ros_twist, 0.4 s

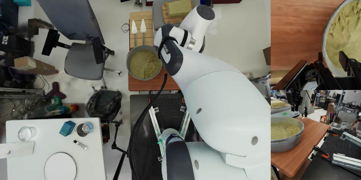R 577 62 178, -3 20 -98, -12 97 20, 36. Camera 298 204 844, 8 8 -99, 0 -100 -8

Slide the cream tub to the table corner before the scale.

twist: {linear: {x: -0.004, y: 0.020, z: -0.097}, angular: {x: 0.00, y: 0.00, z: 0.00}}
gripper: {position: 0.037}
